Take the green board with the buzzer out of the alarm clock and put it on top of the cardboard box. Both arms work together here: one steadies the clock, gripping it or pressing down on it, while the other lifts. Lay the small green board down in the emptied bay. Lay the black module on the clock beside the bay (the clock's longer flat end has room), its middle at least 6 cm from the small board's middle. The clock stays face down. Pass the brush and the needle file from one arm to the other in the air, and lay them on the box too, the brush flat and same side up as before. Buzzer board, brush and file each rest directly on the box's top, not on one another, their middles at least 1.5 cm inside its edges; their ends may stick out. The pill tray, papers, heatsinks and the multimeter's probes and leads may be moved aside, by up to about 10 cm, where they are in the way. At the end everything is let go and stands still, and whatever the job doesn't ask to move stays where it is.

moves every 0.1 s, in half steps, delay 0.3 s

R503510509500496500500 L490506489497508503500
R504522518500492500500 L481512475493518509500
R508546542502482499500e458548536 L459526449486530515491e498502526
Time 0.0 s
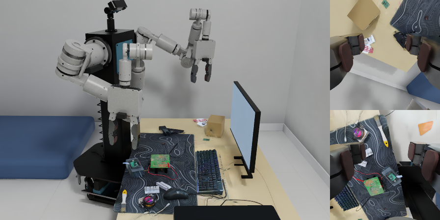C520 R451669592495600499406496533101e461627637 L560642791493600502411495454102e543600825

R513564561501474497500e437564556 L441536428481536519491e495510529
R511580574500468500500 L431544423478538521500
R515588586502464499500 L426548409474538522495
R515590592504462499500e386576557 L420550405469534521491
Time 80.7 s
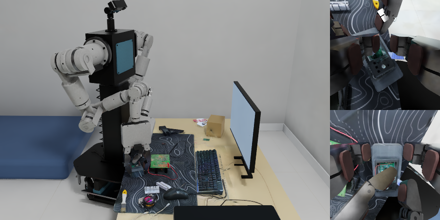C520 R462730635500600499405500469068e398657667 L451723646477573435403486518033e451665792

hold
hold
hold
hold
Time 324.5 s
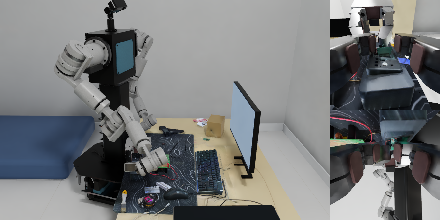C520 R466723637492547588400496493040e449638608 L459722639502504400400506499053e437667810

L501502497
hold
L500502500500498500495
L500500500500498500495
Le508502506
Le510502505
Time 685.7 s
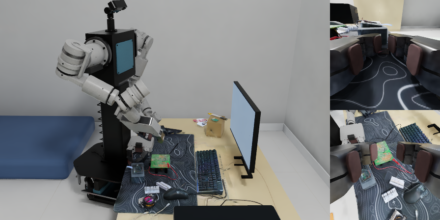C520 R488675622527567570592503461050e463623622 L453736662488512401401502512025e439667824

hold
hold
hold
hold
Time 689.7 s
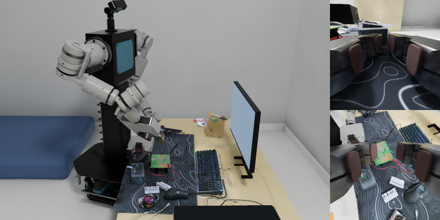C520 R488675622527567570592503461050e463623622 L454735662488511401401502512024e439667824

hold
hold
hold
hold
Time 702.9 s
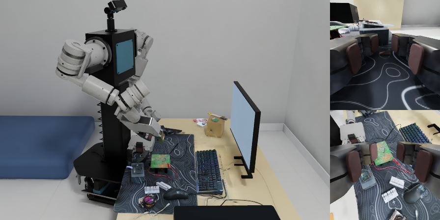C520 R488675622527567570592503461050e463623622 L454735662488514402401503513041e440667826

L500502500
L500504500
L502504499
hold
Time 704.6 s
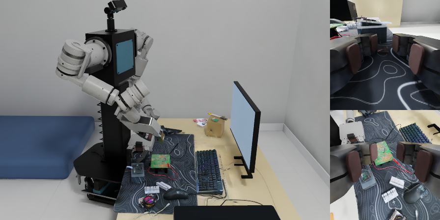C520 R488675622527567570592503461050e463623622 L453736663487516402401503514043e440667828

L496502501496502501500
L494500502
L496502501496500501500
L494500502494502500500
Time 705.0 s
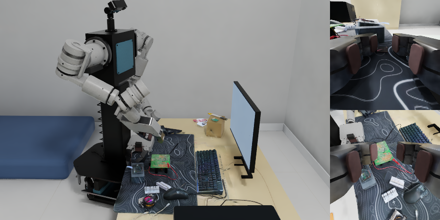C520 R488675622527567570592503461050e463623622 L452736664485514402401503515043e441667827

L496500501
L498500501
L497500499
Le509502497
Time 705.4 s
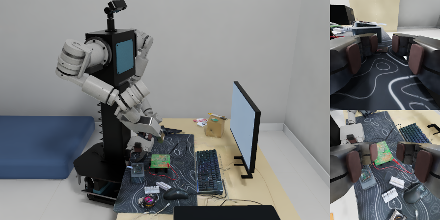C520 R488675622527567570592503461050e463623622 L450736664484510402401503517043e441668824

hold
hold
hold
hold
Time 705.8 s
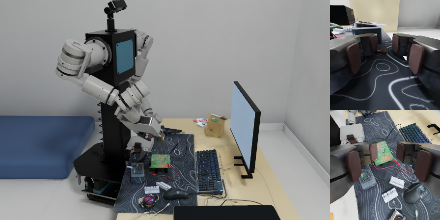C520 R488675622527567570592503461050e463623622 L450736664484510402401503516043e442668824

L501500504
L502500506
L501502504498500501495
L501502502498500501495
hold
L502502499
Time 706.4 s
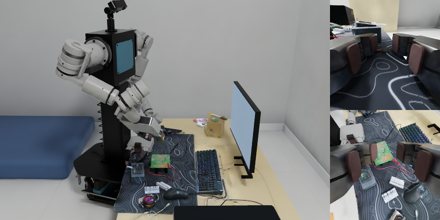C520 R488675622527567570592503461050e463623622 L450736665484510402401503517038e442668824

L500502500500500500496
L500502500500500500495
hold
hold
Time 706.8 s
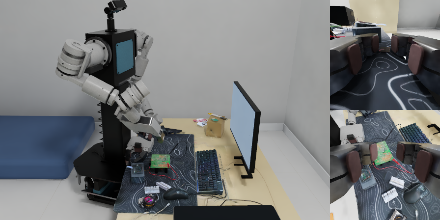C520 R488675622527567570592503461050e463623622 L450736665484509402401503517035e442668823

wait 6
L500502500500500500495
L500502500500500500495
L500502500500500500505
hold
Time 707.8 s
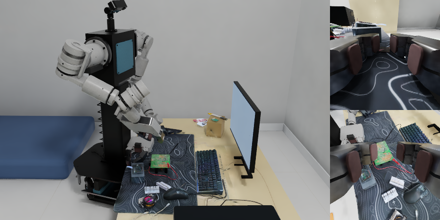C520 R488675622527567570592503461050e463623622 L450736665484509402401503517029e443668823

hold
hold
hold
hold
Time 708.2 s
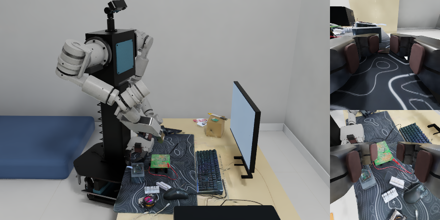C520 R488675622527567570592503461050e463623622 L450736665484509402401504517026e443668823

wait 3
L500498500
L500496500
L500494500
L500492500
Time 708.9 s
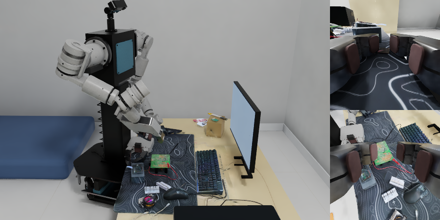C520 R488675622527567570592503461050e463623622 L450736665484509402401503517026e443668823

L500492500
L500492500
L502492499
L502490499
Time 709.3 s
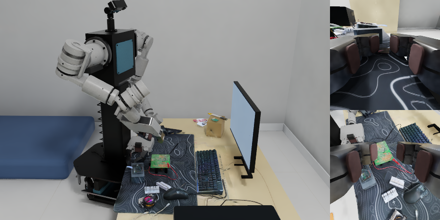C520 R488675622527567570592503461050e463623622 L451735664484509402401503516026e442668824

L502490499
L500494500
hold
hold
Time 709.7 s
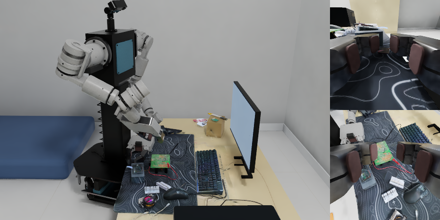C520 R488675622527567570592503461050e463623622 L451734664484509402401503516026e442668825

hold
L504492499
L508486497500498500500
L507484495
L505484496500498500500
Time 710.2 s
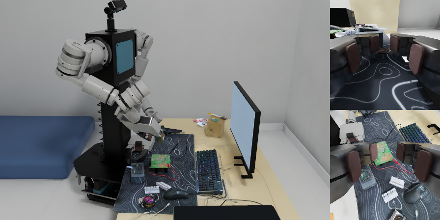C520 R488675622527567570592503461050e463623622 L452733664484509402401503516026e442668826

L507482495500496500500
L507482495
L507482495502498499500
L507482495502496499500
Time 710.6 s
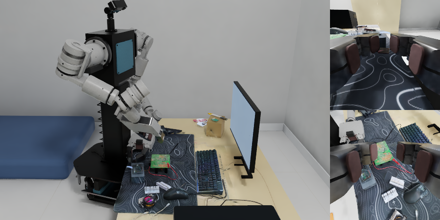C520 R488675622527567570592503461050e463623622 L453730663486509401401503514026e441667828

L504482494
L504482492500496500500
L505488485
L505494479500496500500
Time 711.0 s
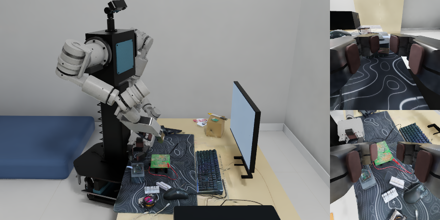C520 R488675622527567570592503461050e463623622 L455726662488510401401503512026e439667830

L508496474500494500500
L505498473500494500500
L503500473500496500500
L505498473500496500500
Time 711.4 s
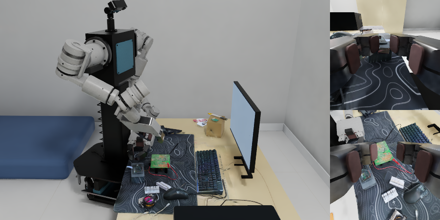C520 R488675622527567570592503461050e463623622 L457724659492510401400503509026e438667830

L505498477500494500500
L505500477
L502500487
L501498496
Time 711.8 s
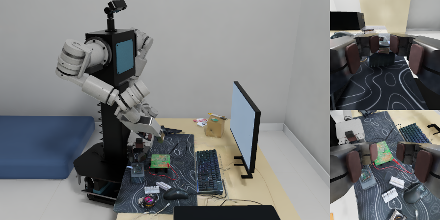C520 R488675622527567570592503461050e463623622 L458724654495510401400503505026e436667825

L502500499
hold
hold
hold
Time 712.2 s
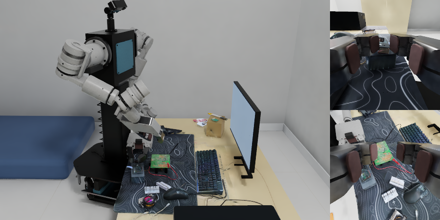C520 R488675622527567570592503461050e463623622 L458724651496510401400503504026e435667823

hold
L499502498
L501504497
L501504497
L501506497
L499506498
L500504500
Le508502506
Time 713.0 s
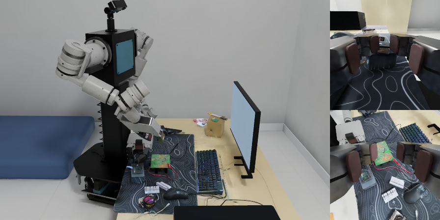C520 R488675622527567570592503461050e463623622 L458725651496511401400503504026e435667822

Le509502507
hold
hold
hold
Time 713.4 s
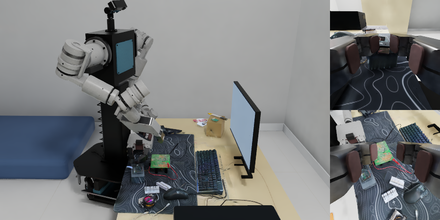C520 R488675622527567570592503461050e463623622 L458725651496510401400503504026e436667822

L499500498
L499502498
L501502497500500500517
L501500497500500500517
L499500498500500500506
L500500500
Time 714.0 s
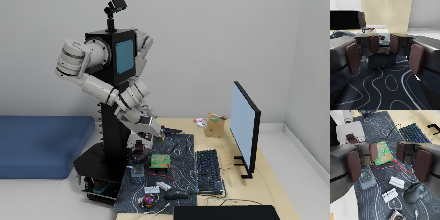C520 R488675622527567570592503461050e463623622 L458726651496511401400503504032e436667822

Le509502507
Le509502507
hold
hold
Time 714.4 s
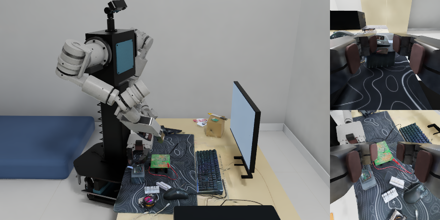C520 R488675622527567570592503461050e463623622 L458726651496510401400503504044e437667822

hold
hold
hold
hold
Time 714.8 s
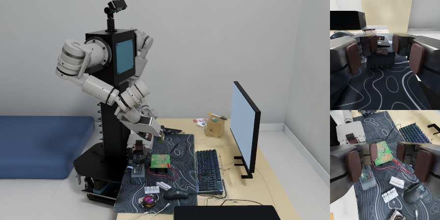C520 R488675622527567570592503461050e463623622 L458725651496510401400503504043e437667822

hold
hold
hold
hold
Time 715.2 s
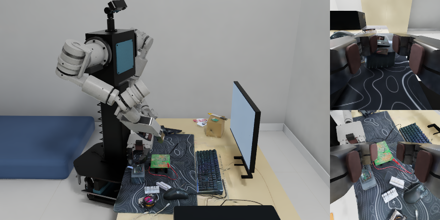C520 R488675622527567570592503461050e463623622 L458725651496510401400503504044e438667822

hold
hold
hold
hold
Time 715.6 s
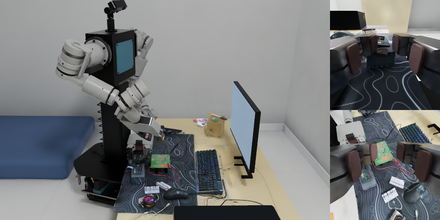C520 R488675622527567570592503461050e463623622 L458725651496510401400503504043e438667822

hold
hold
hold
hold
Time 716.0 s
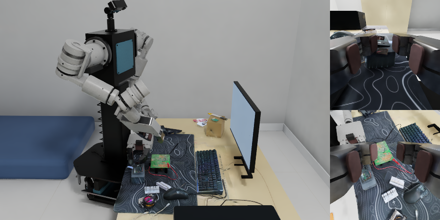C520 R488675622527567570592503461050e463623622 L458725651496510401400503504043e438667822

hold
hold
hold
hold
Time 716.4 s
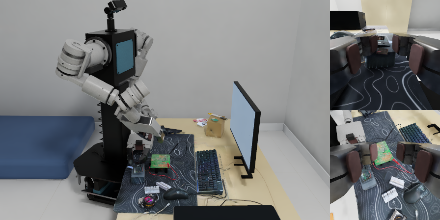C520 R488675622527567570592503461050e463623622 L458726651496510401400503504043e438667822

hold
hold
hold
hold
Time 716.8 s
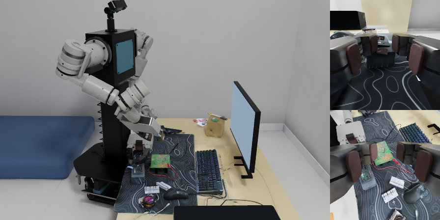C520 R488675622527567570592503461050e463623622 L458726651496510401400503504043e438667822

hold
hold
hold
hold
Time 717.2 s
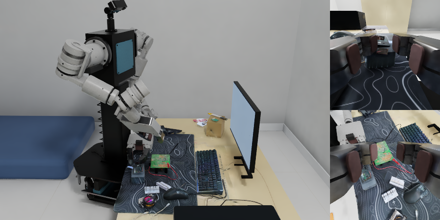C520 R488675622527567570592503461050e463623622 L458726651496510401400503504043e438667822

hold
hold
hold
hold
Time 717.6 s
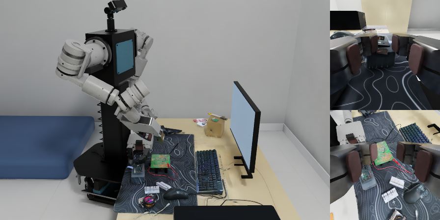C520 R488675622527567570592503461050e463623622 L458726651496510401400503504043e438667822

hold
hold
hold
hold
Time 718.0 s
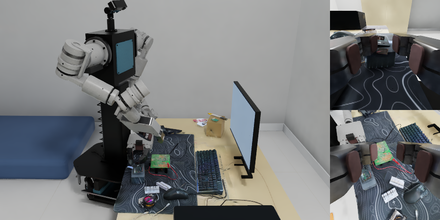C520 R488675622527567570592503461050e463623622 L458726651496510401400503504043e438667822

hold
hold
hold
hold
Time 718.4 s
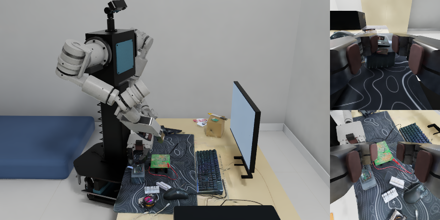C520 R488675622527567570592503461050e463623622 L458726651496510401400503504043e438667822

hold
hold
hold
hold
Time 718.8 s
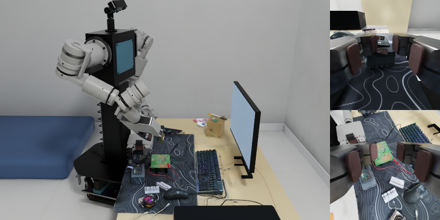C520 R488675622527567570592503461050e463623622 L458726651496510401400503504044e438667822

hold
hold
hold
hold
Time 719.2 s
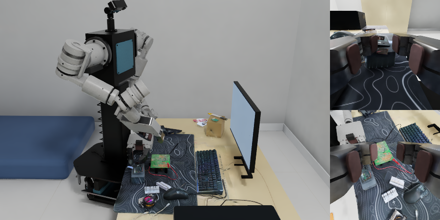C520 R488675622527567570592503461050e463623622 L458726651496510401400503504043e438667822

hold
hold
hold
L501492502
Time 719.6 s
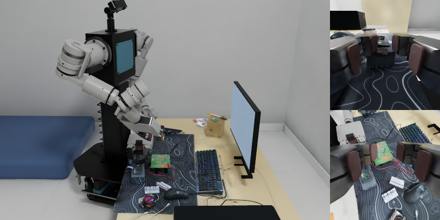C520 R488675622527567570592503461050e463623622 L458726651496510401400503504043e438667822

L503484503
L507490519500500500489
L508498535500500500491
L506506534
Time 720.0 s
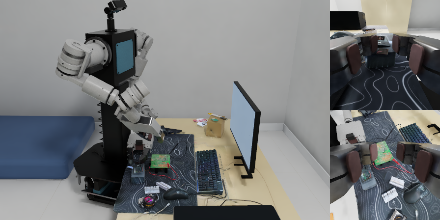C520 R488675622527567570592503461050e463623622 L458725651496510401400503504043e438667824

L505510526500500500490
L504514511500500500486
L503516501
L499508498
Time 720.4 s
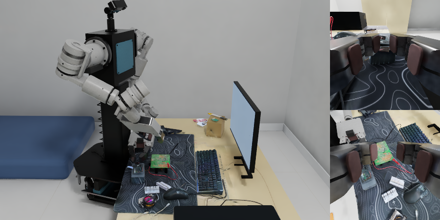C520 R488675622527567570592503461050e463623622 L460724656496510401400503504024e438667828

hold
hold
hold
hold
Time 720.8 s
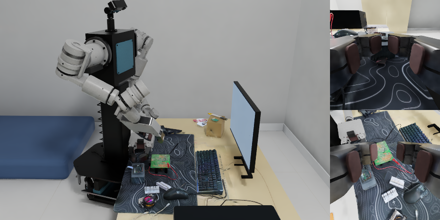C520 R488675622527567570592503461050e463623622 L460727657496511401400503504017e438667827

hold
hold
hold
hold
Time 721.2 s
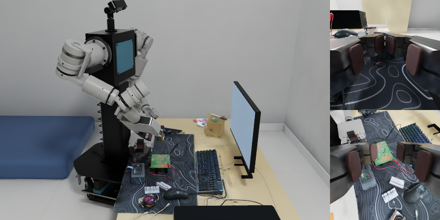C520 R488675622527567570592503461050e463623622 L460727657496511401400503504016e438667828

L501500508505500502500
L500498513508500504500
L497498516512504504500
L498500518517504507500
L491502503518504504500
L478512491518506504500
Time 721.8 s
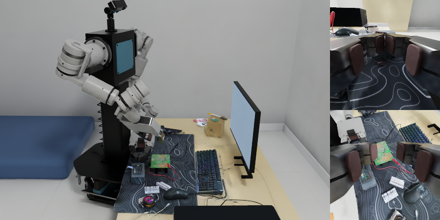C520 R488675622527567570592503461050e463623622 L460727659496515401400500504016e443667832

L483516493515508501500
L501524496517504500500
L506522494516500503500e555490475
L506520492516502503500e536494477
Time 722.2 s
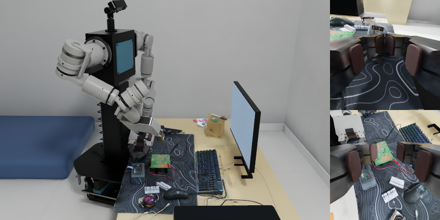C520 R488675622527567570592503461050e463623622 L458728658493526404400494506016e471666839

L504514494511502502500e522496484
L505512496508502504500
L504506499
hold
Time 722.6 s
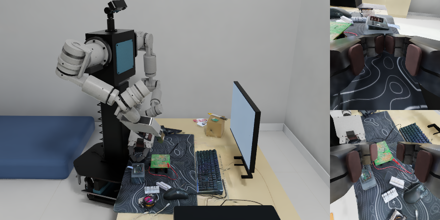C520 R488675622527567570592503461050e463623622 L458733658493533406400494506016e481664835

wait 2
L501506497500500500500
L503510497
L501510497
L500508500
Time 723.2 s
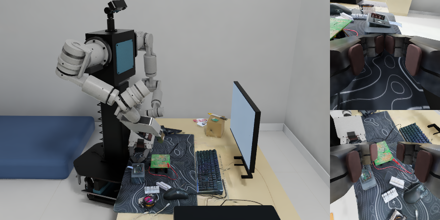C520 R488675622527567570592503461050e463623622 L458734657493535406400493505016e482664834

L500504500
L500504500
L497502503
L493500505498502501500
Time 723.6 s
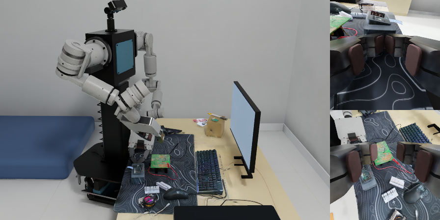C520 R488675622527567570592503461050e463623622 L458735657493534406400493505016e482664833

L490500508
L491502512498504501500
L488502513496506501500
L488502513497506499500
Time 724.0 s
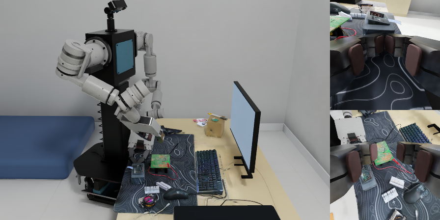C520 R488675622527567570592503461050e463623622 L458735657492533406400492506016e482664833

L488502513497504499500
L486502513498504501500
L486502513496504501500
L486500513496506501500e488502513
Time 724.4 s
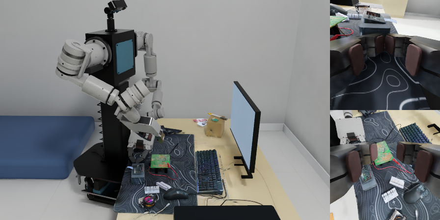C520 R488675622527567570592503461050e463623622 L455735660489531406401493509016e482664834

L486502515e486502513
L488500513497504499500
L488502513496504501500
L491502510498504501500
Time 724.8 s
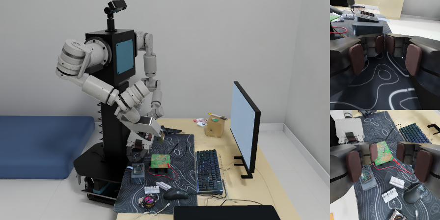C520 R488675622527567570592503461050e463623622 L452735662485529405401492513016e481664836

L491502510498504501500
L493500509e487502507
L496502506e487502505
hold
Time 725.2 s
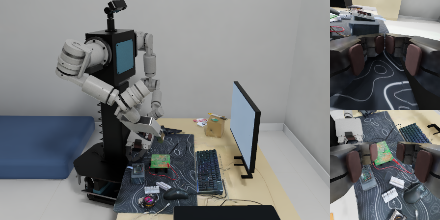C520 R488675622527567570592503461050e463623622 L449735665482527405402492516016e480664838

hold
hold
L500496500
L500490500
